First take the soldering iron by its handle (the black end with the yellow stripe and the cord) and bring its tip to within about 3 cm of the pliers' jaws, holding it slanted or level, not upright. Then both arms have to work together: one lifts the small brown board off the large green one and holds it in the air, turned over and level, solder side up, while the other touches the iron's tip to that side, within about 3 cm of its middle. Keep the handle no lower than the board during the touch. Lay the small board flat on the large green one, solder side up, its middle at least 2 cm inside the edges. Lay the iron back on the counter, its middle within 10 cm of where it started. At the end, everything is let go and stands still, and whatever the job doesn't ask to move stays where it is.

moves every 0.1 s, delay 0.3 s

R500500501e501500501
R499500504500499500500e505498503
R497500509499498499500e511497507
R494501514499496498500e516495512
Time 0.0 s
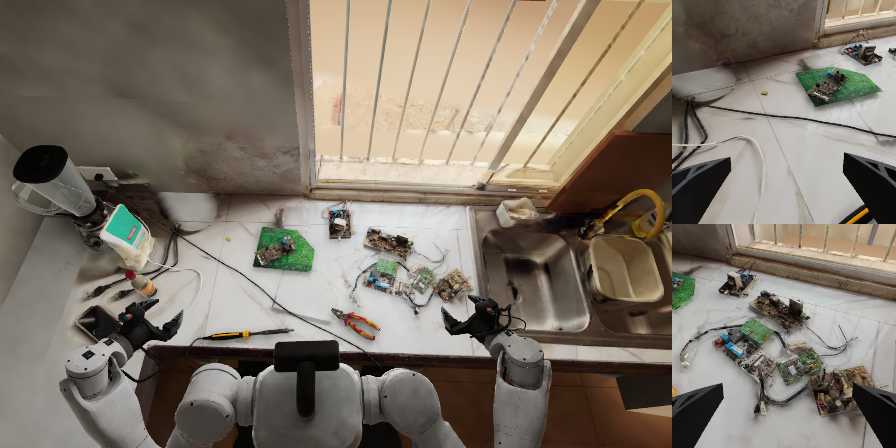C561 R589768336468558575593502538089e582737214 L385767334532557576592499461090e400770228

R492501519499495498500e521493516
R489502523498494498500e525492521
R486504527497493498500e528491527
R481504530497491498500e530489532
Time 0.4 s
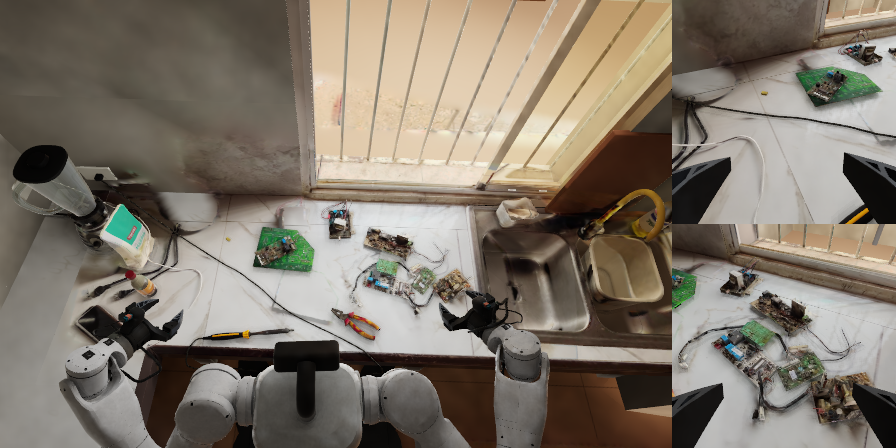C561 R587768340467559574591500541089e586735218 L385767334532557576592499461090e400770228

R477506532497490497500e530489537
R472508535497490497500e529489542
R466510536496490497500e528489548
R460512536496488497500e526489554
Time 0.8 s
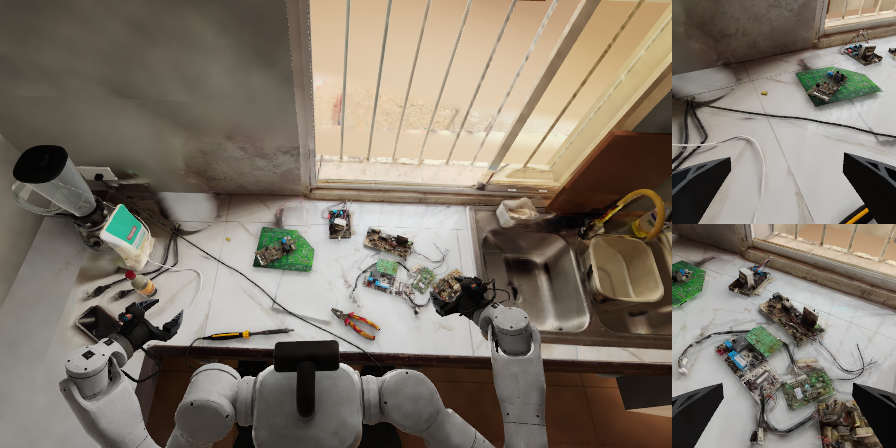C561 R581769351462562568587499550089e596731229 L385767334532557576592499461090e400770228

R454513535496487497500e522490559
R449516534496487496500e517491563
R442518531495487496500e512493567
R435520527495486497500e505495570
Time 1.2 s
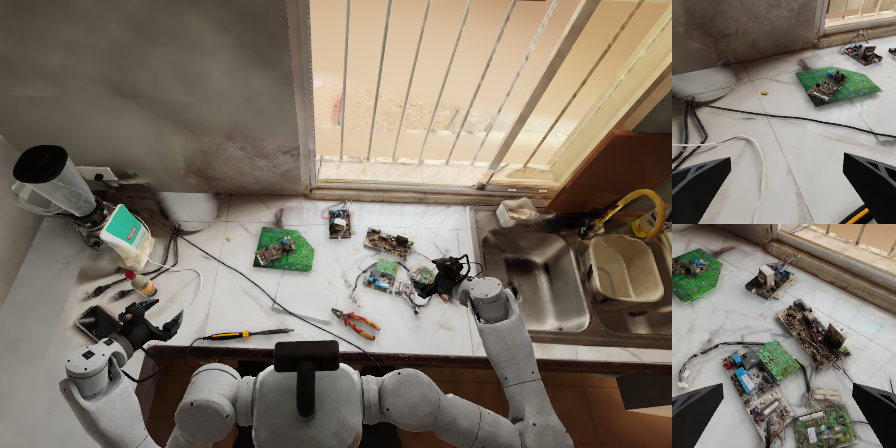C561 R567773365455567559578497562089e606727249 L385767334532557576592499461090e400770228

R430522523496485497500e498497571
R426523517496485496500e491500571
R421525510496485496500e484502571
R417525504496485497500e477504569
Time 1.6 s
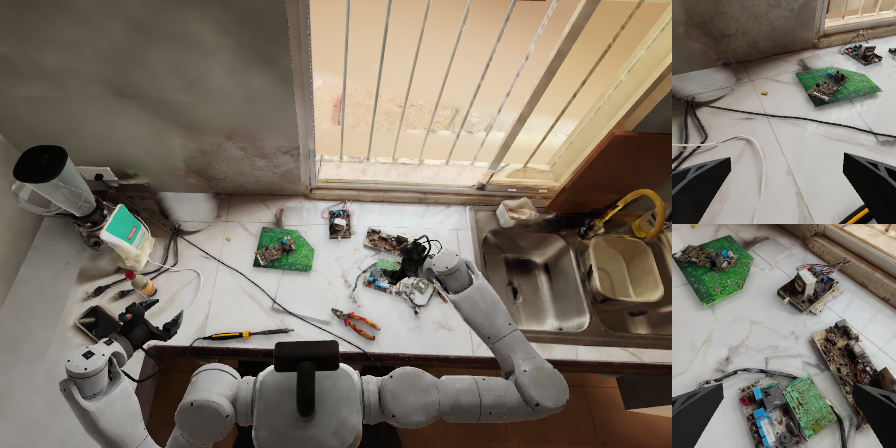C561 R543780376450573547566497575089e609725276 L385767334532557576592499461090e400770228

R415526496496484497500e470506566
R415525489497484497500e464509562
R415524482497485497500e459510556
R416522475497485497500e454512551
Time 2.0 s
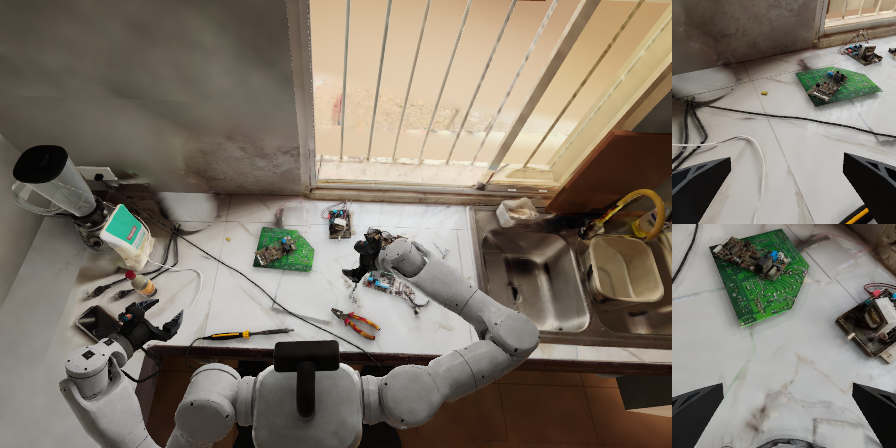C561 R512790379446577533550498587089e601726303 L385767334532557576592499461090e400770228

R418520469498485498500e451512545
R421517464499486499500e449512538
R426515459499486499500e448513532
R431513456499486499500e448513526
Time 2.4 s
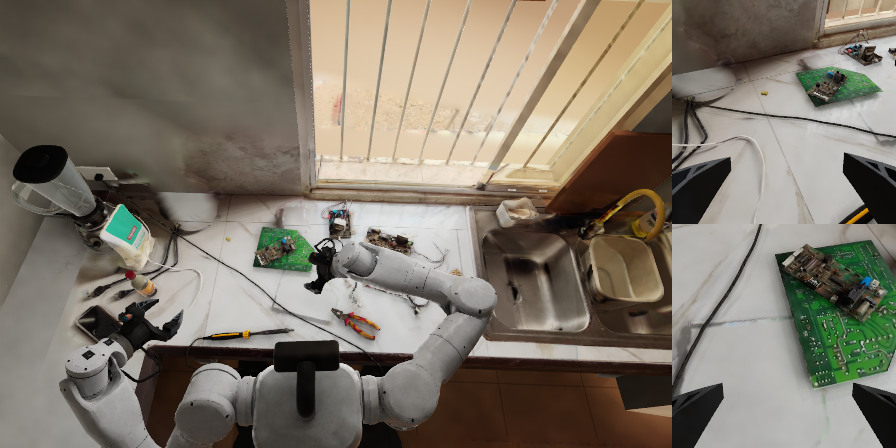C561 R479799370444581519531499595089e583730324 L385767334532557576592499461090e400770228

R437511455499488499500e449512521
R443508455499489499500e451510516
R449506455499489500500e455509511
R455504458500490500500e459508508
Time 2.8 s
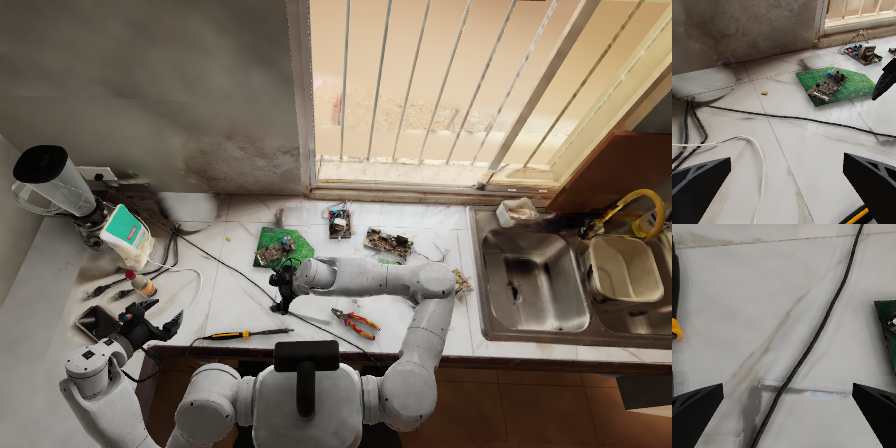C561 R451805353443582508513500599089e563734335 L385767334532557576592499461090e400770228

R463503462500492500500e464507505
R469501467500493500500e470506502
R477501473500495500500e476505501
R483500480500496500500e482503500
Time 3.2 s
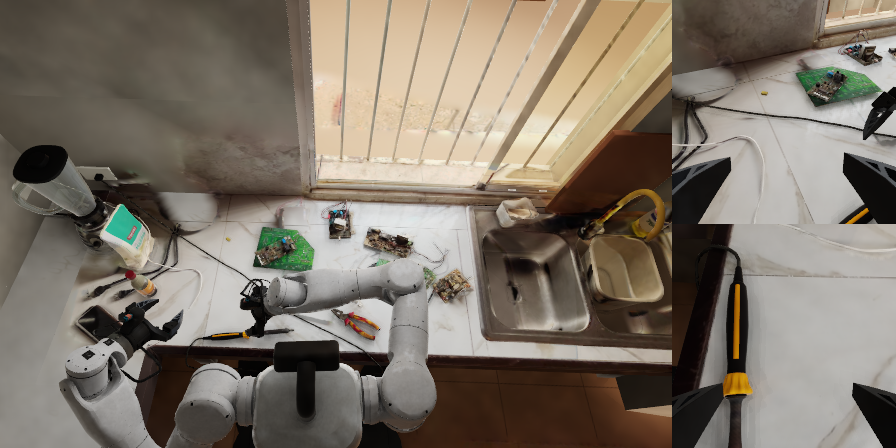C561 R432807336443582499499500600089e546738339 L385767334532557576592499461090e400770228

R490500488e490502500
R496500495e495501500
hold
hold
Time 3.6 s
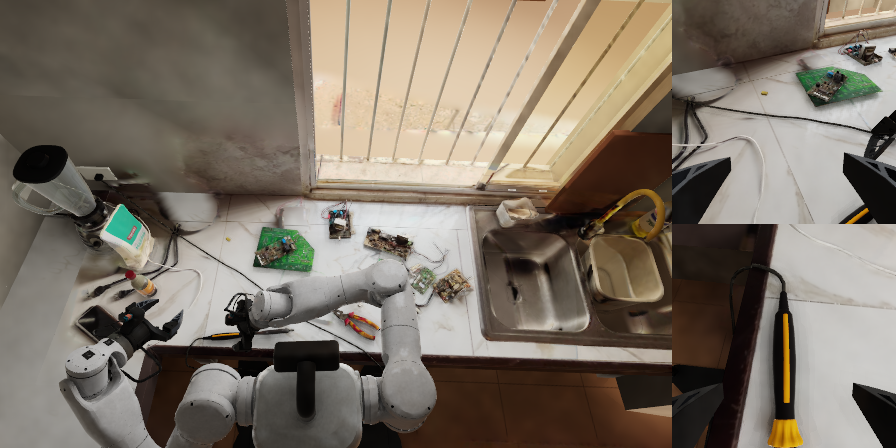C561 R424807326443582496492500600089e537739339 L385767334532557576592499461090e400770228

hold
hold
R498504501500500500490
R496507501500500500490
R495511502500500500481
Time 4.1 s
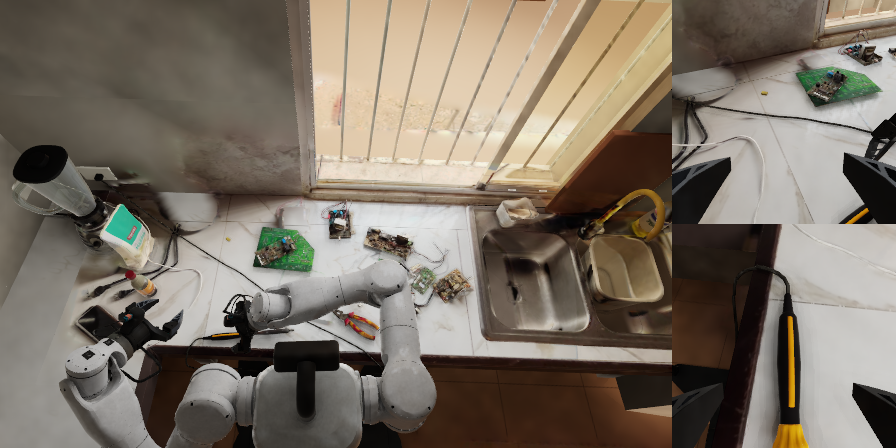C561 R424807325443582495492500600089e536740339 L385767334532557576592499461090e400770228

R495512501500499500486e491491502
R498509501500500500492e493487503
R499508502501500499489
R497510501500500499490
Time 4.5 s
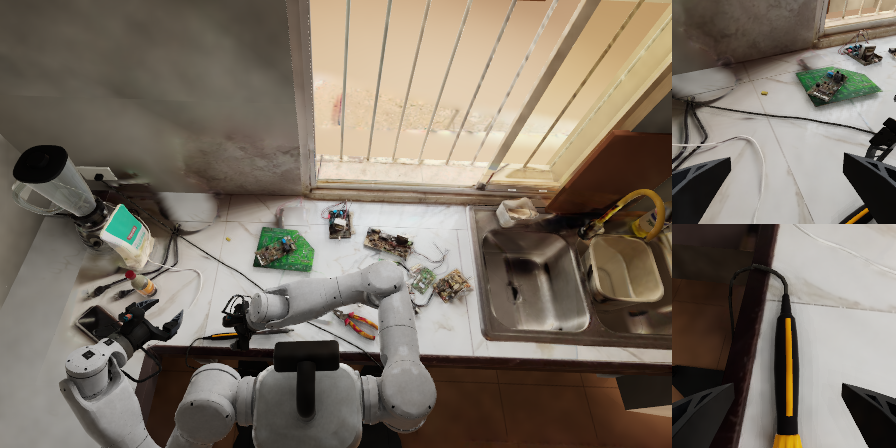C561 R422810325443582495492500600071e534740339 L385767334532557576592499461090e400770228

R497507500500500500494
R497507500500500500489
R497508500500500500490e494497500
R497508499500500500494e493497500
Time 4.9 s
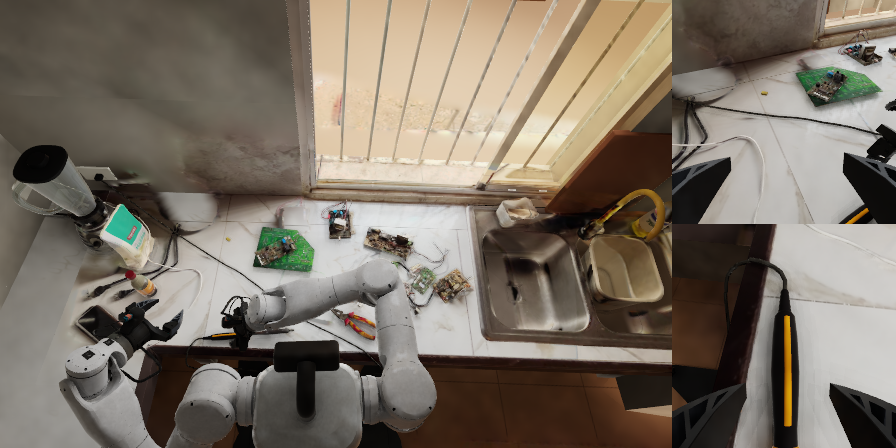C561 R421813326443582496492500600058e532738339 L385767334532557576592499461090e400770228

R498507500500500500492
R497507501500500500492
R498507500500500500495
R499504499500500500460
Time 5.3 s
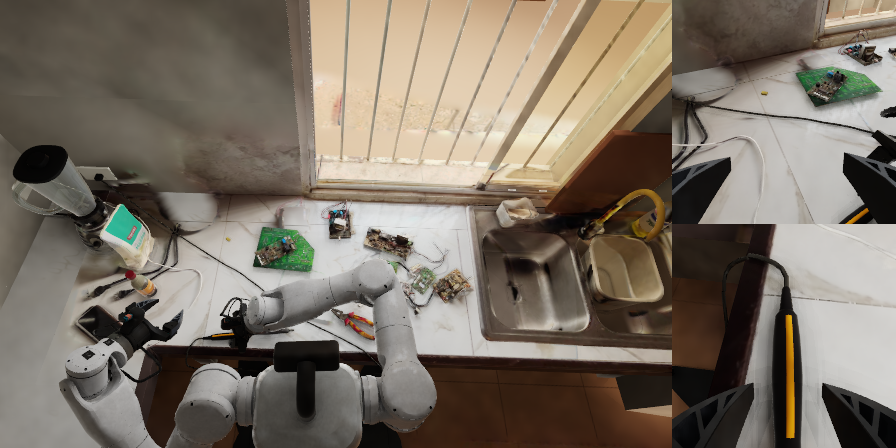C561 R419815325443582496492500600046e530738339 L385767334532557576592499461090e400770228

R500502500500500500460
R500500501500500500474
R500500501500500500479
R500501500500500500479
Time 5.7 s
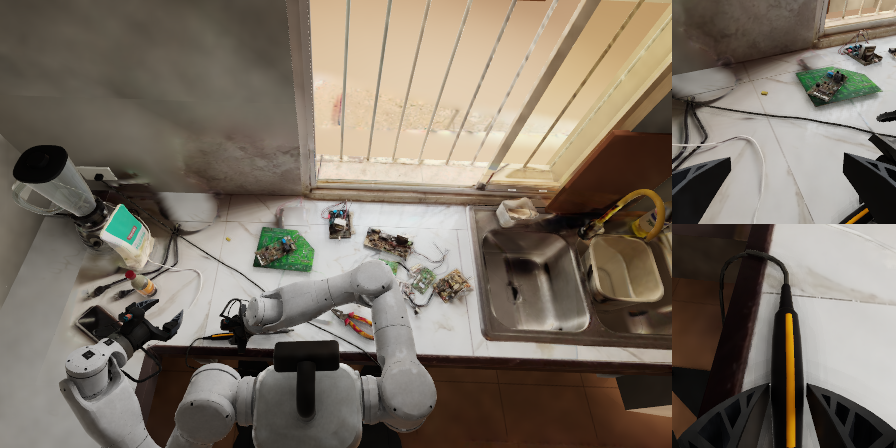C561 R419817325443582495492500600024e529738339 L385767334532557576592499461090e400770228

R500501500500500500479
R500495500500500498490
R500491500500500496490
R499487501501499496490
R498485501501500497490
R498490500e494486502
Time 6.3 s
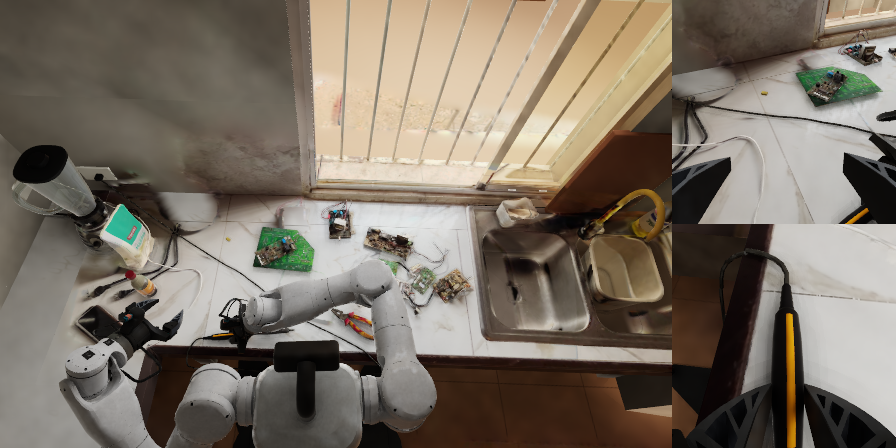C561 R419817325445583495492500600021e528737339 L385767334532557576592499461090e400770228

R498495500e496489501
hold
hold
hold
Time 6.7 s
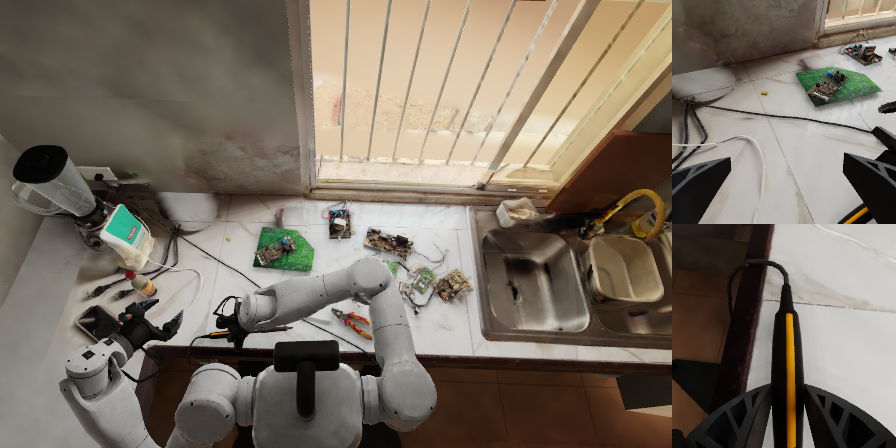C561 R419813326448585496492500600021e526734340 L385767334532557576592499461090e400770228

hold
R504500502e503495501
R516501510501499501490e514485503
R534500523502499503490e529472504
R550497531502500504490e542461502
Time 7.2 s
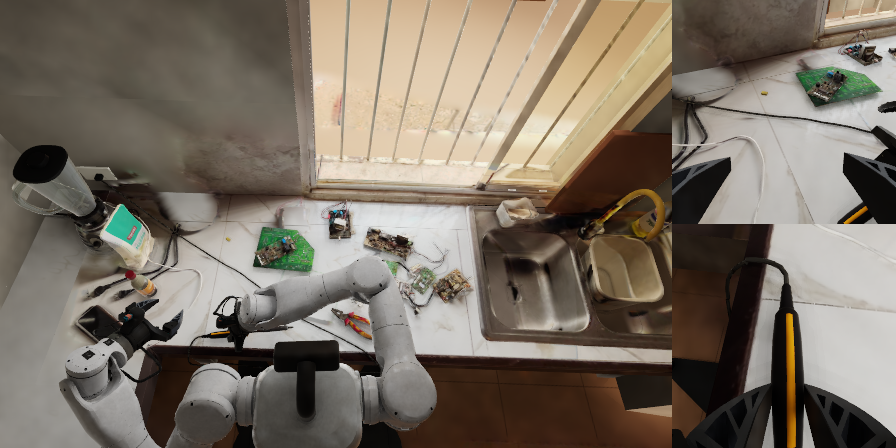C561 R419812326448585496492500600021e527731340 L385767334532557576592499461090e400770228

R561491532501501505490e550453497
R564483527500502507490e552451490
R561477520500502508490e551453483
R552473512499502509490e546461480
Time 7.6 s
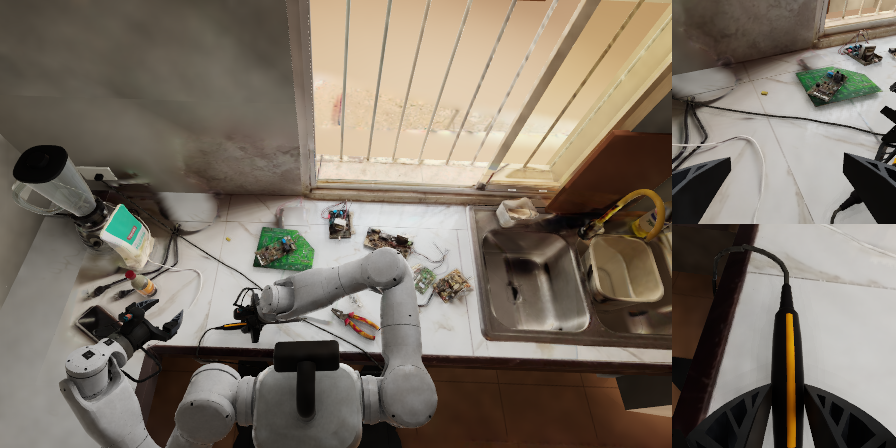C561 R432811333442581495490499599021e538720341 L385767334532557576592499461090e400770228

R539475505498502508490e536471480
R524484503499502505490e522483486
R510493502e510493494
R503498501
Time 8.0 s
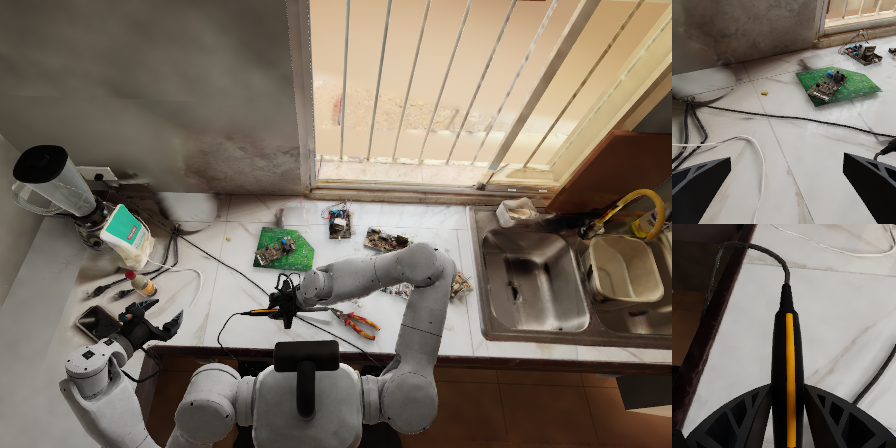C561 R453801340432573495492499600021e556704336 L385767334532557576592499461090e400770228

hold
hold
hold
hold
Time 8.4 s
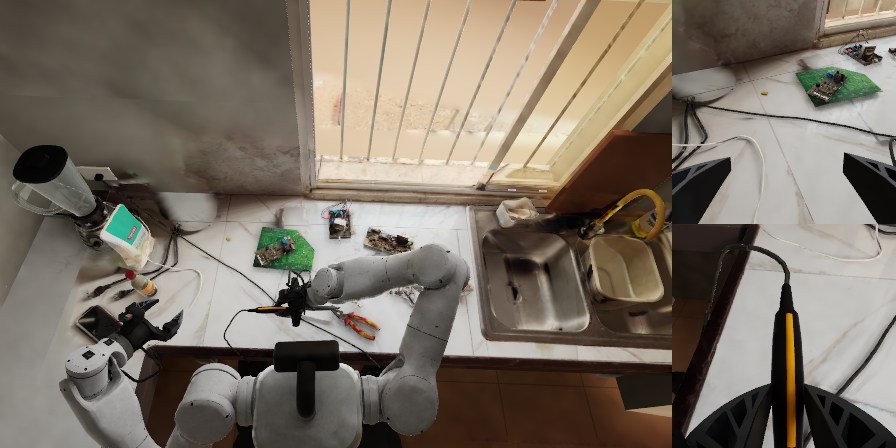C561 R457798341430571495493500600021e561700333 L385767334532557576592499461090e400770228

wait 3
R500500500500500503490
R500500500500500505490
R501502499499500508490
R500501499499500510490
R502502501499501508490
R501501501499501506490
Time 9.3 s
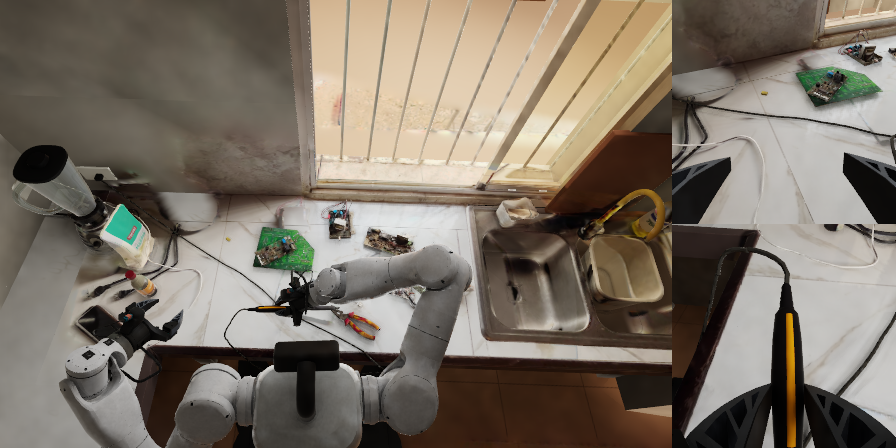C561 R456798341426567495492499600021e563702333 L385767334532557576592499461090e400770228

R501501501499500503490
hold
hold
hold
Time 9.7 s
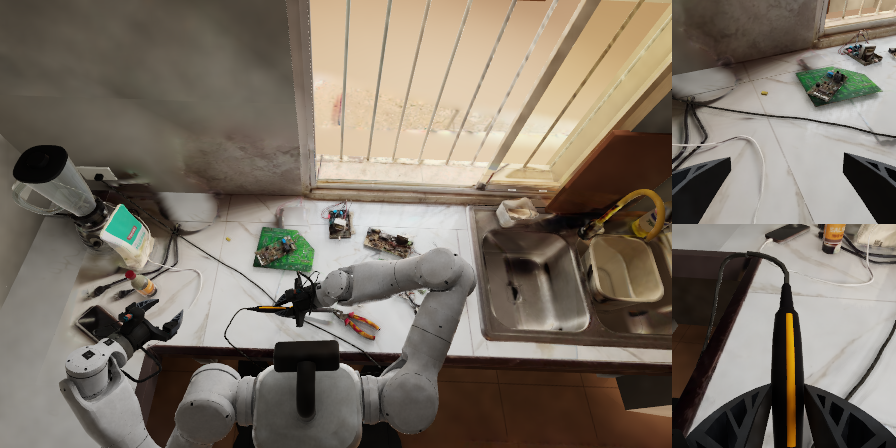C561 R456798341419559494492500600021e566706333 L385767334532557576592499461090e400770228

hold
L501500502e500501501
L503502506501501499500e499503504
L507504513502503497500e497505509
L511505519503505495500e496507515
L515506525504507494500e495509520
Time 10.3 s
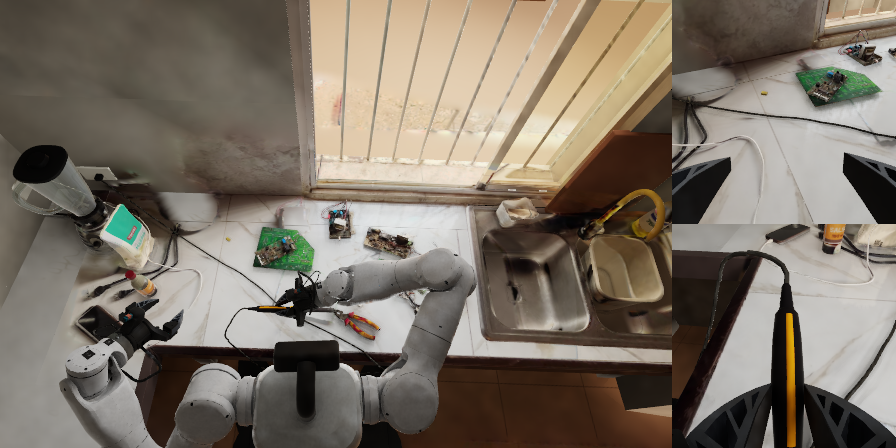C561 R457798341419558494492500600021e566706333 L385767335533557576592499461090e399770229

L520507530504508494500e494511524
L525508535504509493500e493511528
L529509539504510493500e493511531
L534509541504511493500e493510534
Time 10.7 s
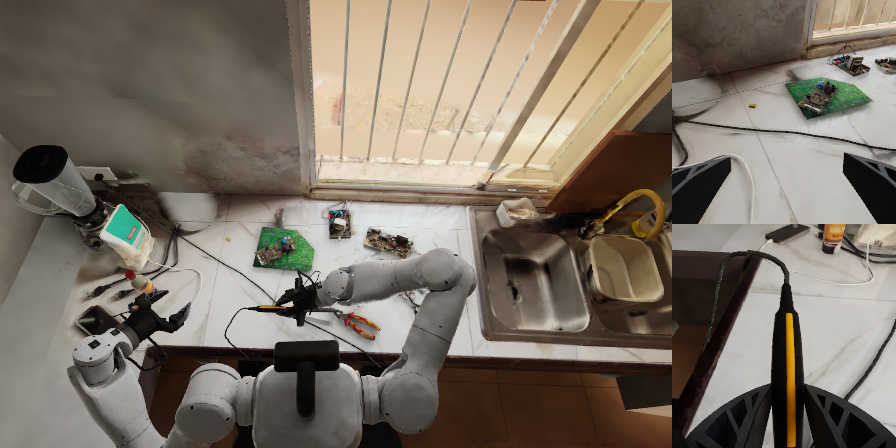C561 R457798341419558494492500600021e566706333 L390770343542551575589495454090e398773234

L539509542504511494500e493508536
L542509542503512495500e493506538
L545510541503513496500e492504540
L546511539502512498500e492501541
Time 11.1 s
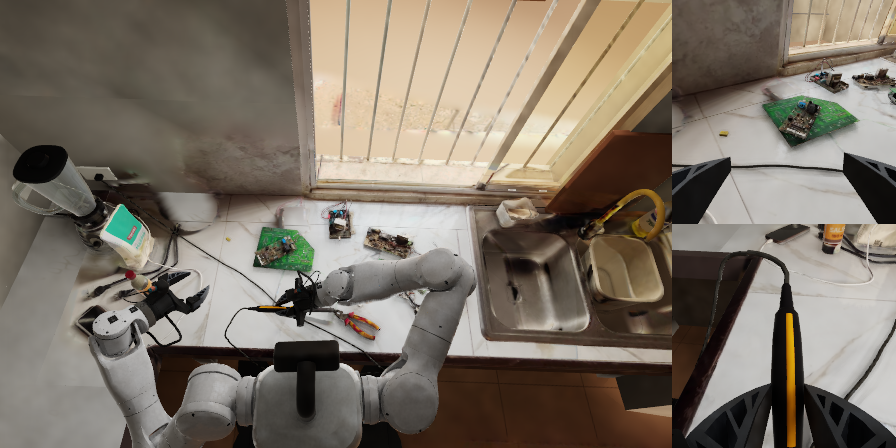C561 R457798341419558494492500600021e566706333 L401774359557543571581490442090e394777247

L547513536501512500500e492498540
L546513533501512501500e492495540
L542516530501510503500e493493538
L538518527500509505500e493490536
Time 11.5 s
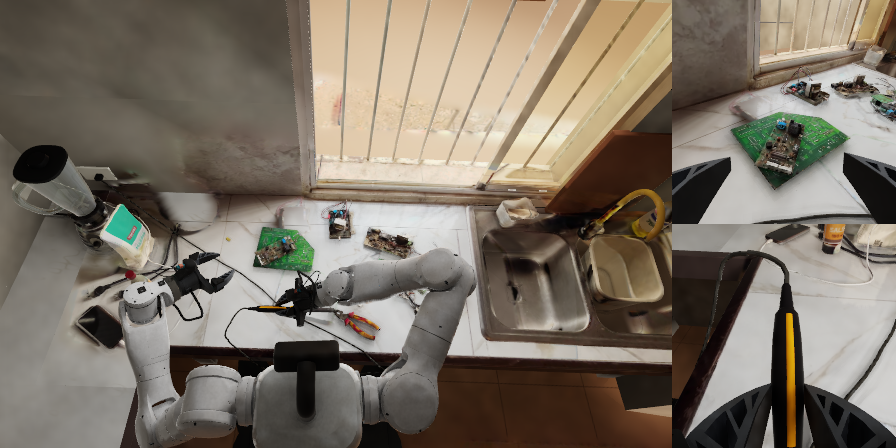C561 R457798341419558494492500600021e566706333 L419780375570538561569488428090e391778262

L533520523499509506500e493488534
L526520521500507506500e493487531
L520521518500506507500e494486527
L514522515499505508500e494486525
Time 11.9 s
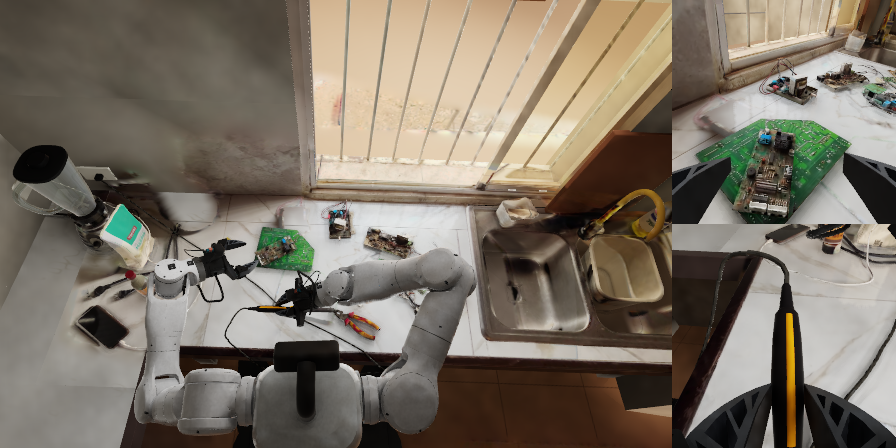C561 R457798341419558494492500600021e566706333 L435788387576542550558491419090e388775276

L508520514500504508500e495486522
L503518512500503507500e496487518
L500516510500501507500e496489514
L498512509500501506500e497490511
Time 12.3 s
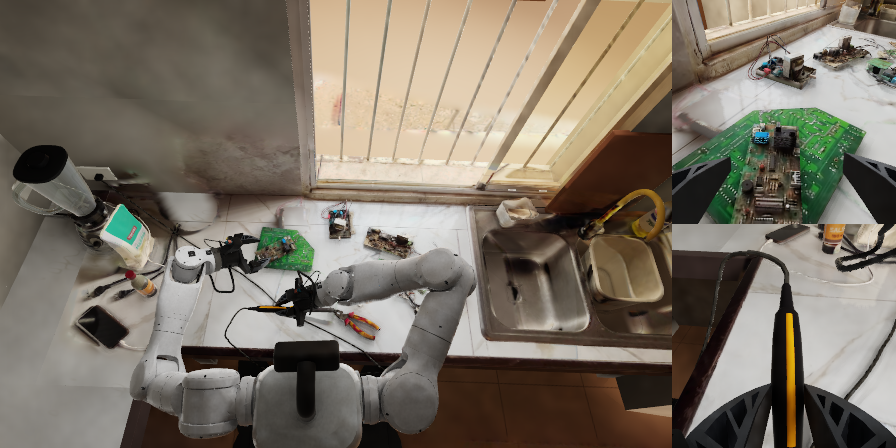C561 R457798341419558494492500600021e566706333 L443797394575550543552495415090e385770286

L498509506500501504500e498493508
L497505504e498495505
L498502502e499498502
hold
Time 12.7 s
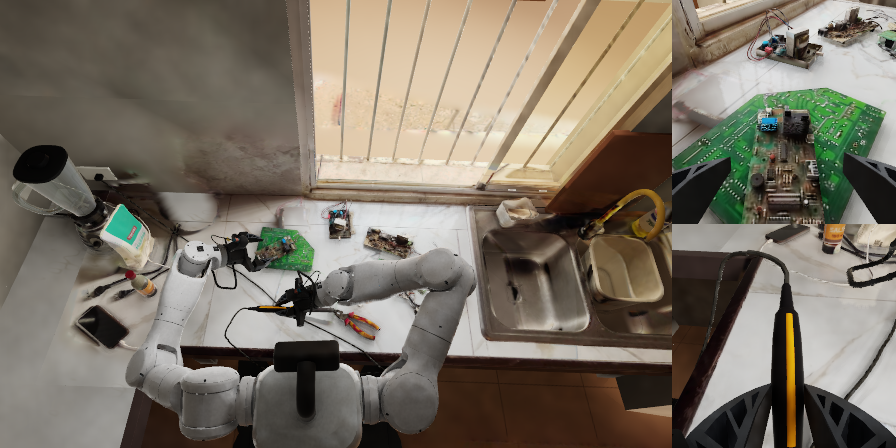C561 R457798341419558494492500600021e566706333 L443804397572556541550499414090e383766291

hold
hold
hold
R500499500 L502502501
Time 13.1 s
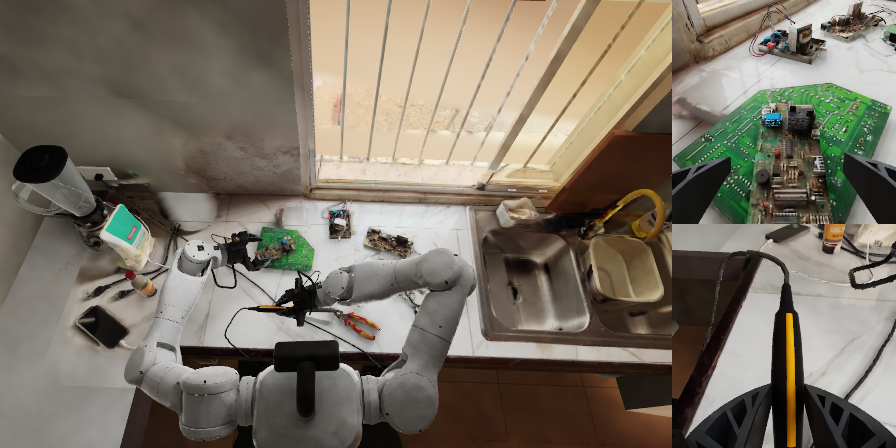C561 R457798341419558494492500600021e566706333 L443805398571557541550500414090e383766292

R499498500 L504505501
R499496500 L507508501
R499494501 L508509501500501500500
R498492501 L508510501
R498491501501499499490 L508509502
R498489501 L507509503500501500493
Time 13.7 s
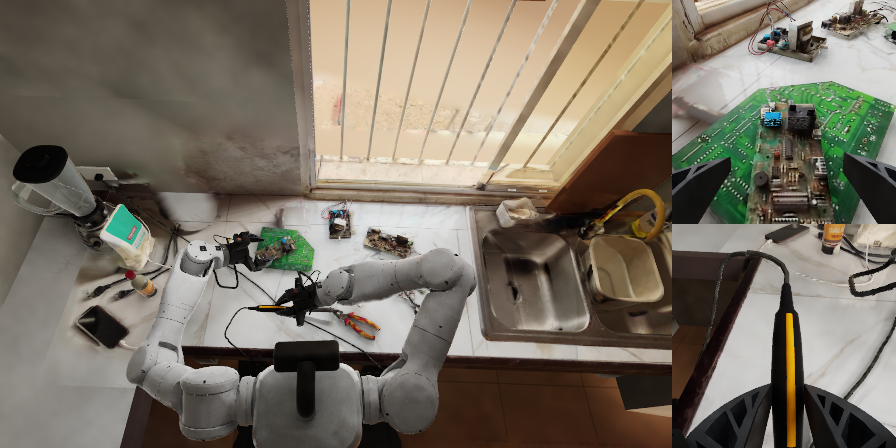C561 R457797341419559494493500600021e566706333 L444807398571557541550500413090e384766293

R497487501 L507508503500501500493
R497486501500499499490 L507508503500500500493
R497485502 L508508503
R497484503 L507508503500500500495
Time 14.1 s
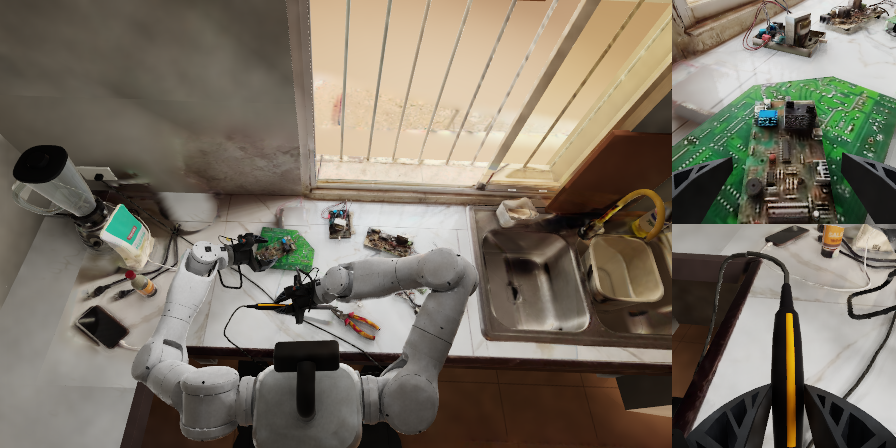C561 R456794342420559494492500600021e567703332 L447811399571557540549500413086e386768295

R497485502500499499490 L506507503
R497485502 L504506502
R496485503501499499490 L502505501
R497485502 L500503500500500500460
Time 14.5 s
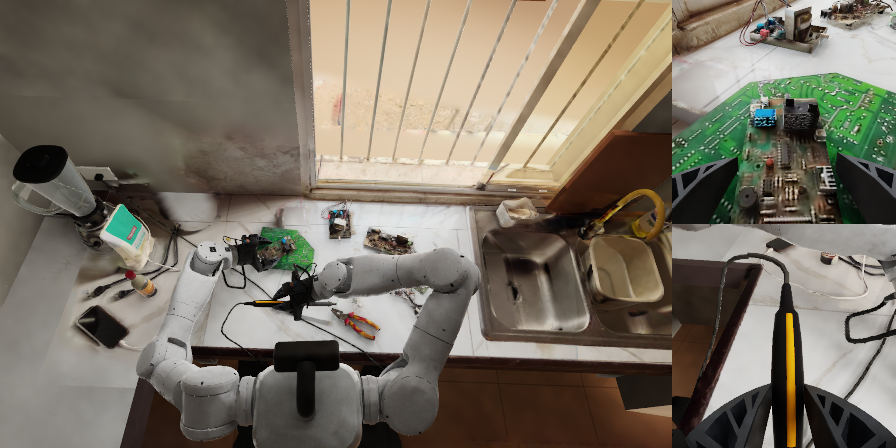C561 R455788343421560493491500600021e567700331 L449814400571557540549500413079e388769296

R497485502501498499490 L500501500500500500460
R497485502 L500500500500500500460
R496485503500499499490 L500500500500500500460
R496485502 L500500500500500500460
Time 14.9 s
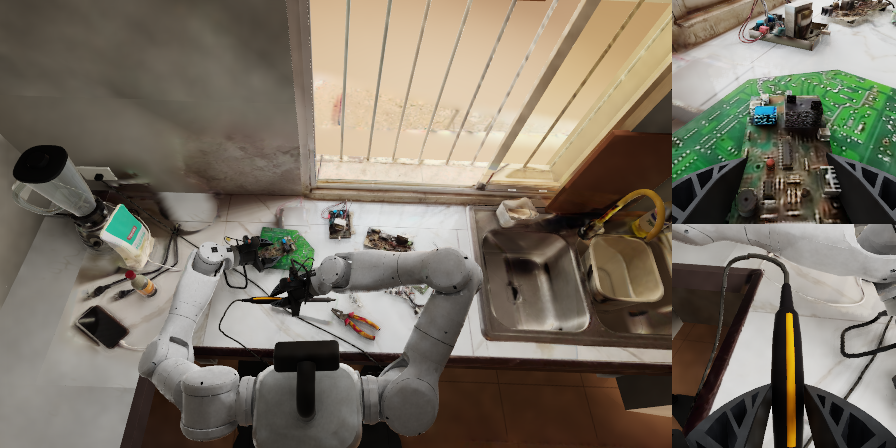C561 R454783343422562492490500599021e567697330 L450815401572557540549500413065e389769296

R496485503501499499490
R497485502 L500496500
R497485502501499499490 L500491500
R497485502500498498490 L500487500
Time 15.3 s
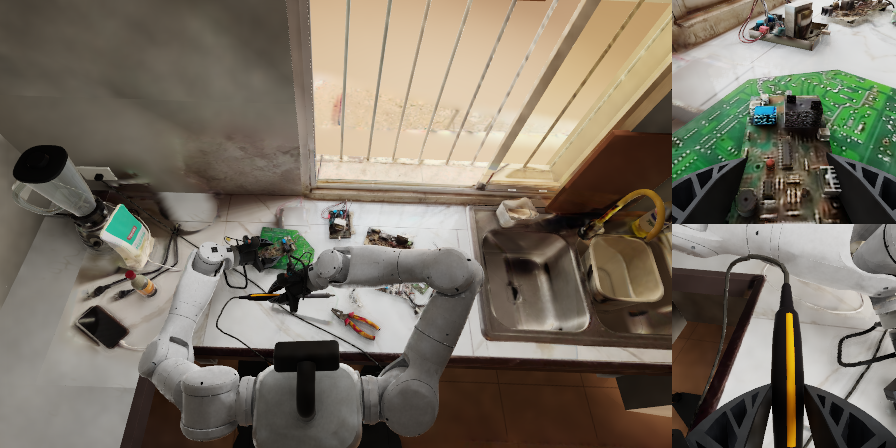C561 R453777344423563491488500599021e566693328 L450815401572557540549500413065e389769296

R496485503 L500486501
R496485503 L501487500506500501490
R497485502501499499490 L502487499511500503490
R497485502 L502489495515500505490
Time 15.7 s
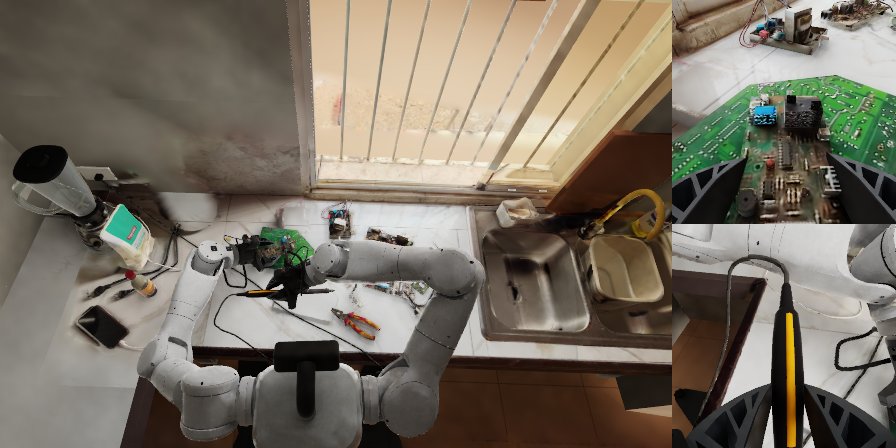C561 R453771345424564490487500599021e566690327 L450812401571558540549500413065e388769296

R496485502501499499490 L502489494517500505490
R496486502 L503489493518500505490
R496485503501499499490 L503490493517500506490
R497485502500498498490 L503490492517501506490
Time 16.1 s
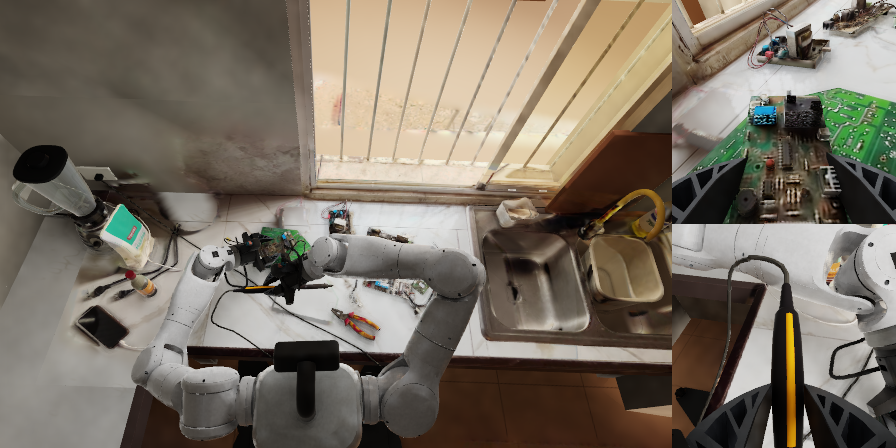C561 R452766346425565489486500599021e565688326 L451807401568553550549518415065e385769291

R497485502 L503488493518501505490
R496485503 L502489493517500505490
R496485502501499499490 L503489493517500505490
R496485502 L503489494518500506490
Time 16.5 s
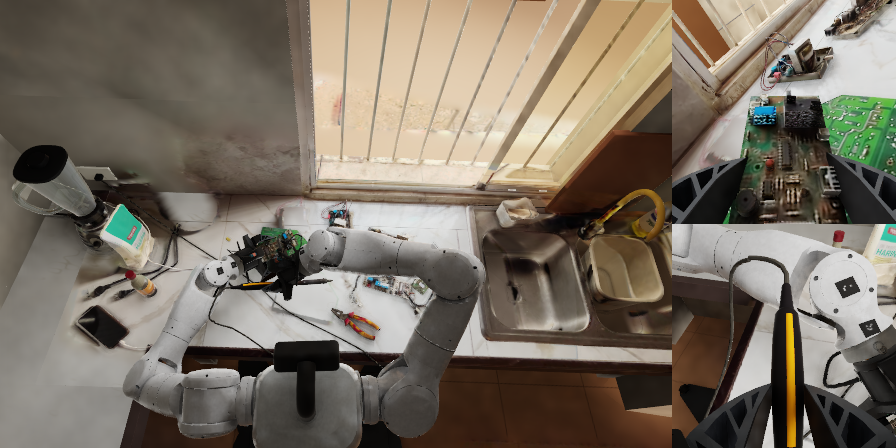C561 R451760347426567488484500599021e564685324 L452801400564544563546544423065e382769283

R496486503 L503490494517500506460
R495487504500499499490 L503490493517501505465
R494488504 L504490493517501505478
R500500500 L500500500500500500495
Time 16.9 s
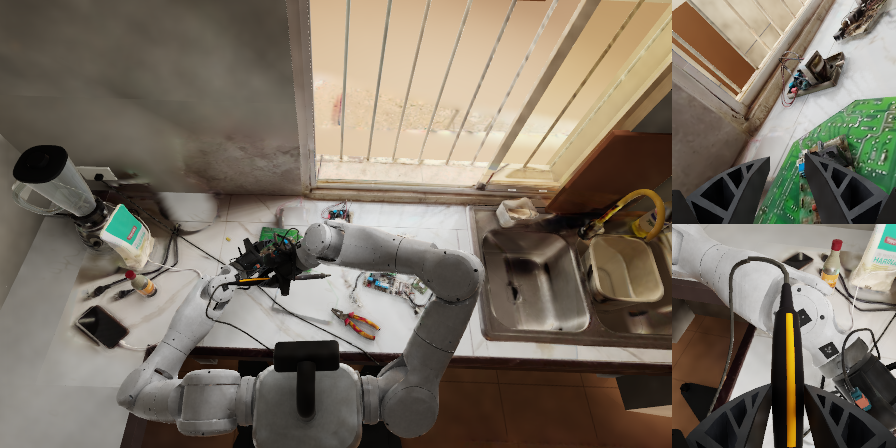C561 R450754348427567488483500599021e563683323 L453796398560532574541567438028e381768277

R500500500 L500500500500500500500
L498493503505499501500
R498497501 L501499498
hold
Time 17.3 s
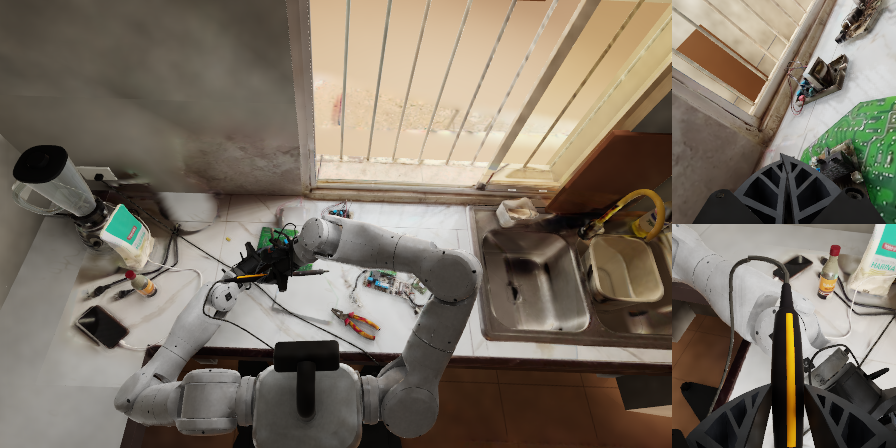C561 R449752349428568487482500598021e561682323 L453793397559524577537576447000e380768274

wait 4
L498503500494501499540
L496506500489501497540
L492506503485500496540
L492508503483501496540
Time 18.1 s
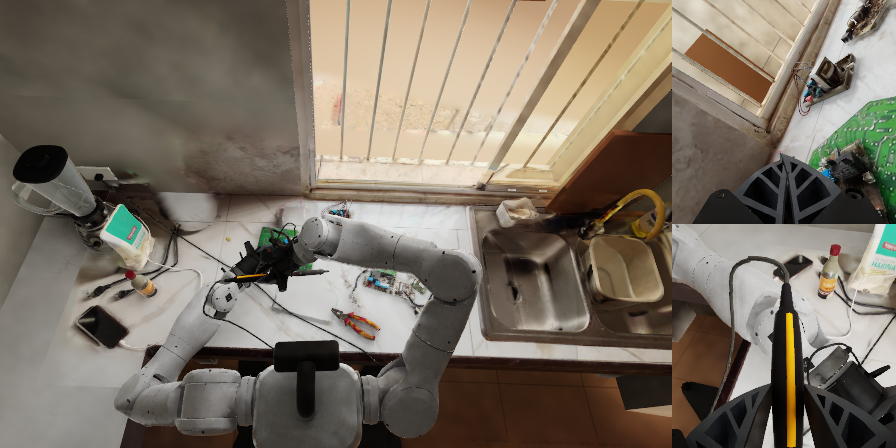C561 R448751349428568487482500598021e561682323 L454793397559524577537577448005e380768274

L492506503483501496540
L492505504484500496532
L495502504490500497515
L496502504491500497505
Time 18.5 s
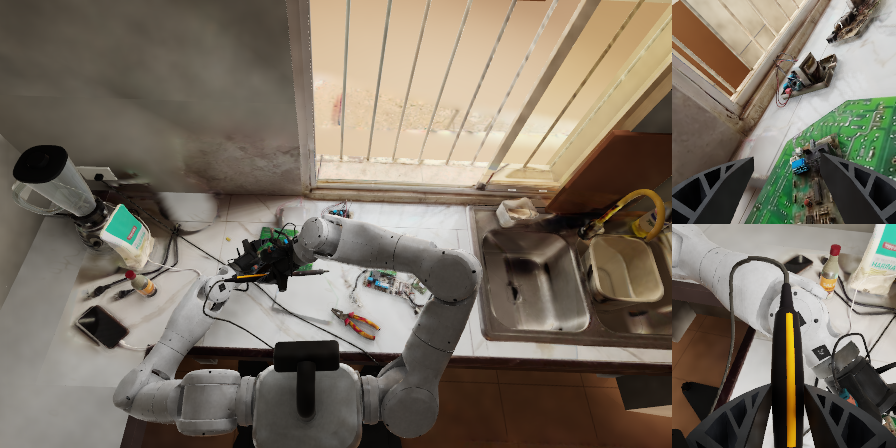C561 R448751349428568487482500598021e561682323 L452797396562537569541560431065e380767277

L496505501489501497500
L495504502489501497500
L496503503490500497500
L497503503491500497500
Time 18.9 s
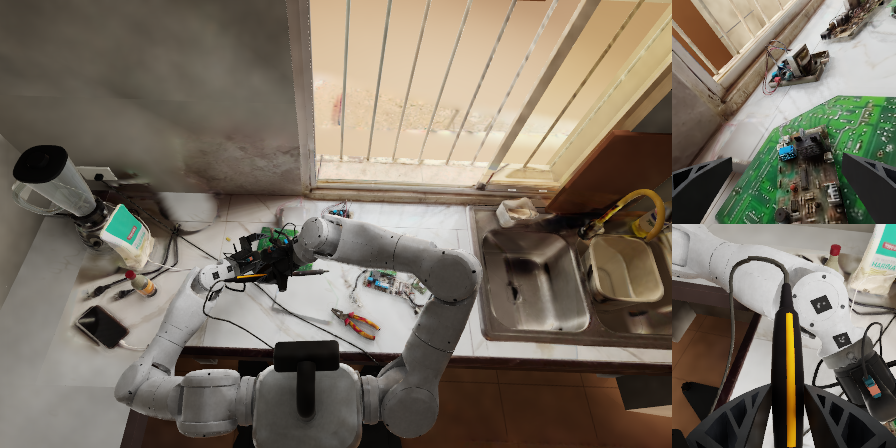C561 R448751349428568487482500598021e561682323 L449799397565545562543545422088e380766281

L498503502491501498500
L498503502492501498500
L499500502495500498500
L499501501495500498500
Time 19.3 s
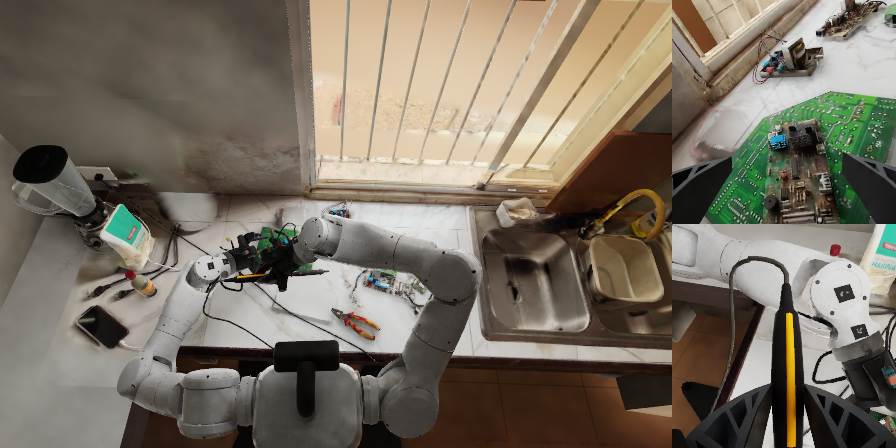C561 R448751349428568487482500598021e561682323 L448802397567551554545530416088e380766285

L499502500494501498500
L498502502495500499500
L498502502495500499500
L499502501495501498500
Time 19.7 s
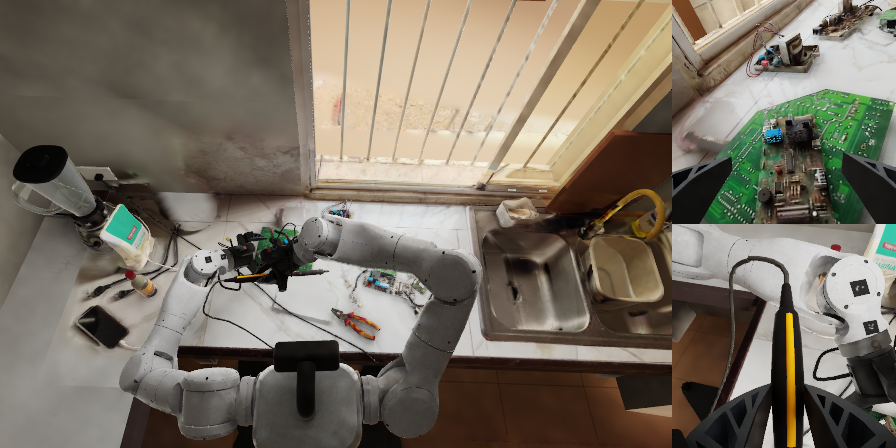C561 R448751349428568487482500598021e561682323 L447803397569553549545521413088e381766288

L499501501496500498500
L500501501496500499500
L500501500497501499500
L499500501497500499500
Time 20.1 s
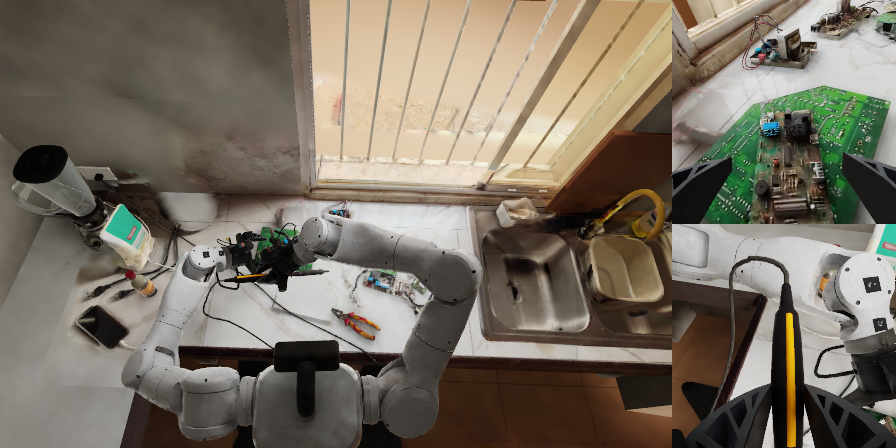C561 R448751349428568487482500598021e561682323 L446804397571555545545514412088e382765290

L499501501496500499500
L500501501496501499500
L500501501496501498500
L499501501496500498500
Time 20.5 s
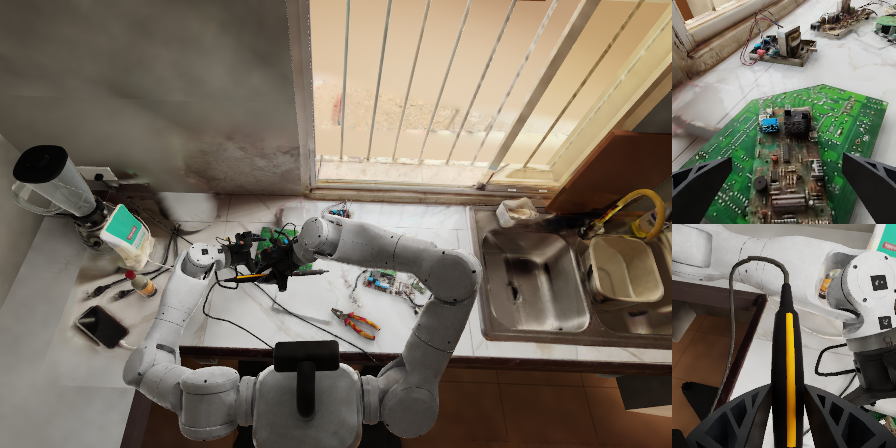C561 R448751349428568487482500598021e561682323 L446804397571556542545509411088e382765291

L499502501495500499500
L500501501496500499500
hold
hold
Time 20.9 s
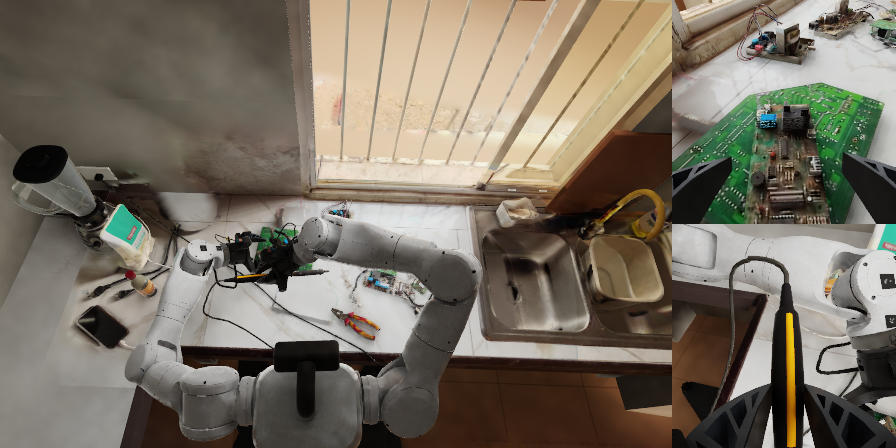C561 R448751349428568487482500598021e561682323 L445805397573557538545502411088e383765294

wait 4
L502503501
L505507501
L506509502
L506509503
